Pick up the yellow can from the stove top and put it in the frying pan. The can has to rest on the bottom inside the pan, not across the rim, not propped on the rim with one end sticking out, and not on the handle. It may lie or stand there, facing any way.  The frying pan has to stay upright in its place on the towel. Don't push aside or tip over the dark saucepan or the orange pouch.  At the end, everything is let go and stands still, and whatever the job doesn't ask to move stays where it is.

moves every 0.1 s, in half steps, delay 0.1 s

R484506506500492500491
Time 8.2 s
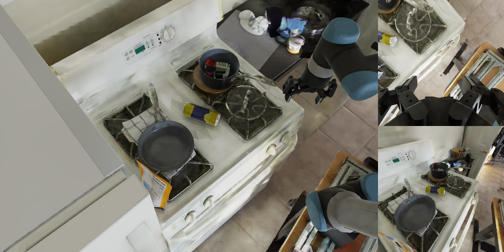C560 R593713394498600502600503493085

R469510513500484500491
R443522524500472500492
R429526529500464500500
R406538535499454497500
R395542540499448497500
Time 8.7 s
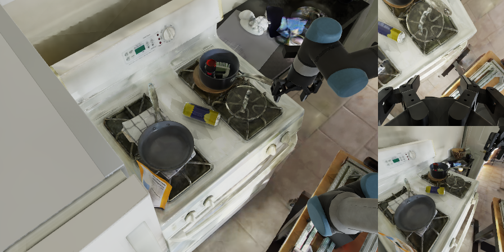C560 R582716399497600501599502512076

R389550543499446497500
R393550543498444499500
R394556542498444499500
R394558542498444499500
R395564540501446498500
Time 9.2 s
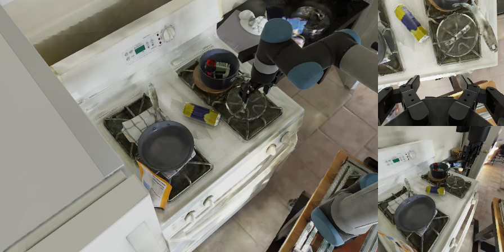C560 R558727409498600500585501552076

R398566540501446498500
R402574537499444497500
R405578537498444499500
R413584532498446499500
R421586531498448499500
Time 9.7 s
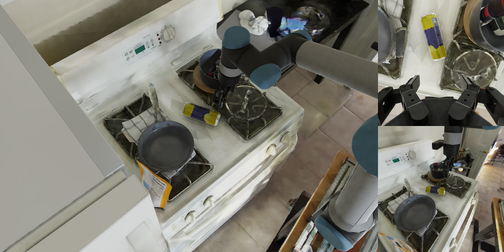C560 R535743418499600500555500584076

R437580522499466497500
R449572518501480498500
R466556511
R476546508
R489524502
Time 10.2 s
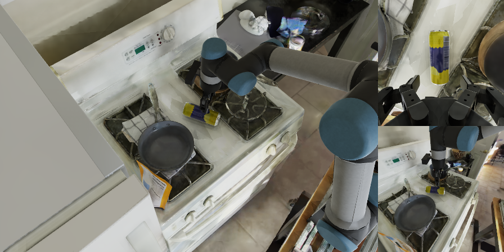C560 R523758423500600501537499593076

R496512499
hold
R499504497
R499504497
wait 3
R492514502
R483528503
R478550504
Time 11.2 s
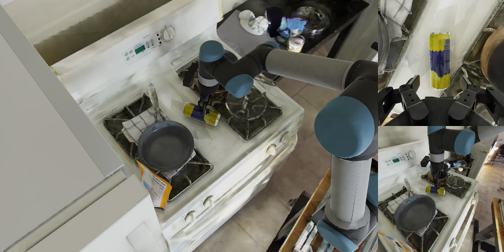C560 R520762424500600500536500593076

R478562504500498500500
R483566503
R489562502
R497552501
R498544499
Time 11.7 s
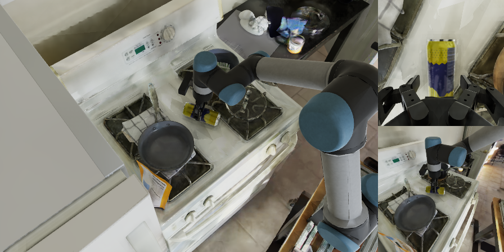C560 R517775424500600500535500593076

R501532498
R500522500
R501512498498500499460
R502506501498500499460
R502502501500500500460
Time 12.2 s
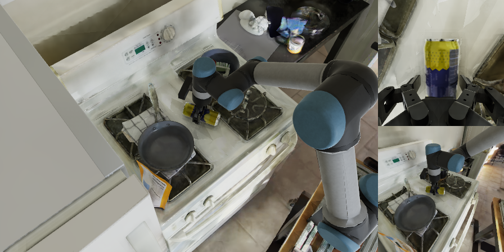C560 R516781424500600500535500594066

R500500500500500500460
R500500500500500500460
R500500500500500500460
R502500501500500500460
hold
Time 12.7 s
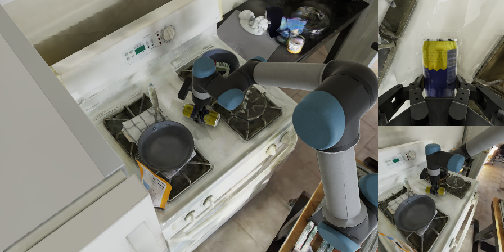C560 R516781424500600500535500594054

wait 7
R500484500
R498470499
R495440494
R490420490
R470396473
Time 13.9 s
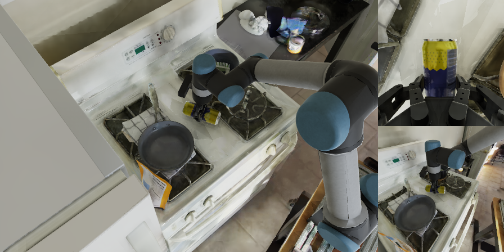C560 R517775423501600499535500594054

R455386455
R435396432
R427412419
R415440404
R412456399
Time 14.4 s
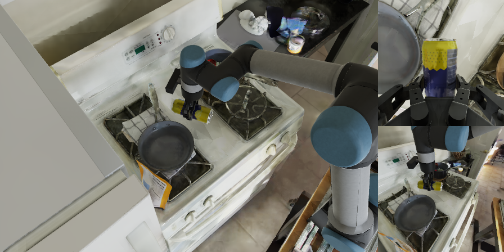C560 R507756413501600499536500593054

R412480399
R415494404
R430508418
R438514431
R456516451
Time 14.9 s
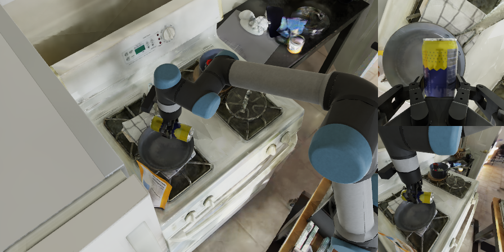C560 R488752390501600500535500593054

R464512464
R481506482
R487500491
R493498496
R495498497
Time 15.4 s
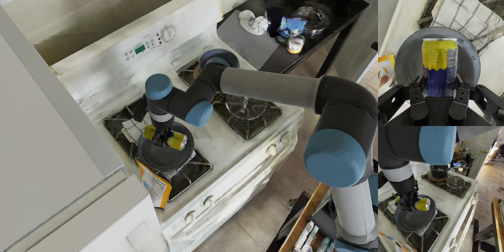C560 R483755384501600500535500593054

R495498497
R495498497
R497498498
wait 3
R498518496
R498536492
R500554490
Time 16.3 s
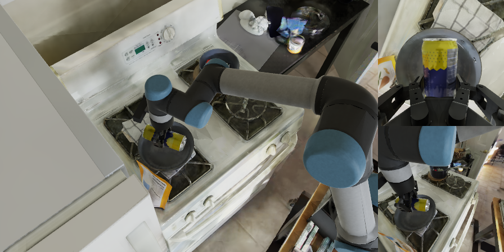C560 R483756383500600500535500594054

R501558491
R501554496
R502546497
R503532499
R503522499
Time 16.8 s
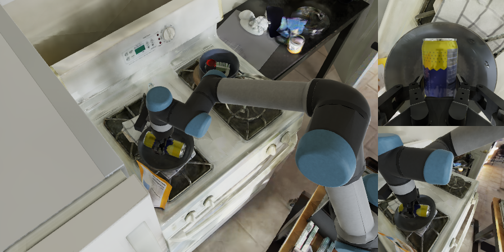C560 R482767382500600500535500594054

R503512499
R503508499
R503504499
hold
hold
R501502498500500500518
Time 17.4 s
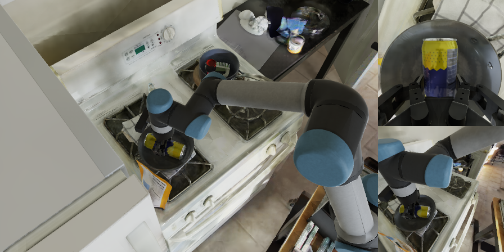C560 R483769382500600500535500594054

R500502500500500500518
R500502500500500500518
R500500500500500500512
hold
hold
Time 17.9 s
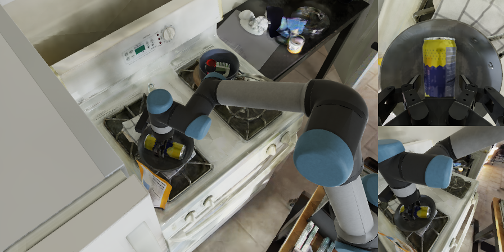C560 R483769382500600500535500594072

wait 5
R502484501500500500513
R502470501500500500513
R503444499500500500511
R503428499
R508408498
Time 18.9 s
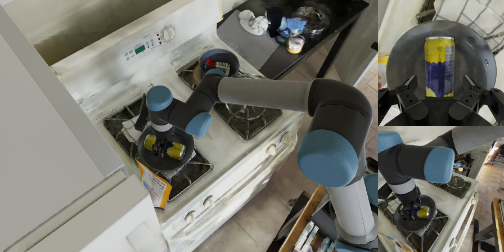C560 R483765382501600500535500594085

R512398496
R519406494
R523420491
R523442491
R522456493
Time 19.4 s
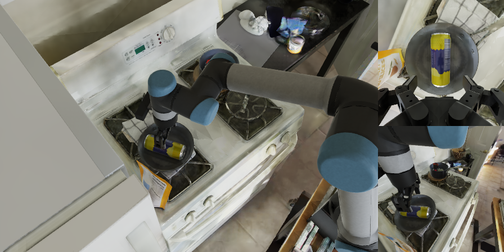C560 R486746380501600500535500594085

R514476497
R507488500
R501496503
R501496503
R501496503
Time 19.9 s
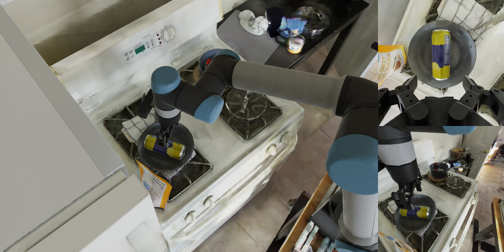C560 R489741379500600500535500594085

hold
hold
hold
hold
hold
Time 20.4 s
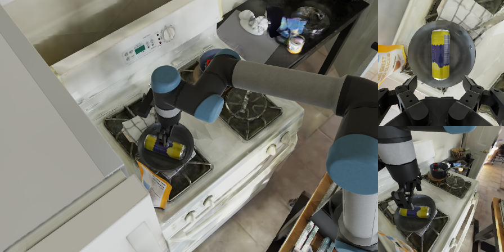C560 R489740379500600500535500594085

hold
hold
hold
hold
hold
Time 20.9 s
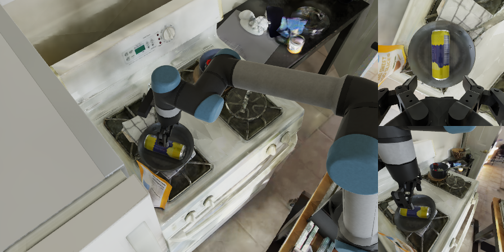C560 R489740379500600500535500594085

done
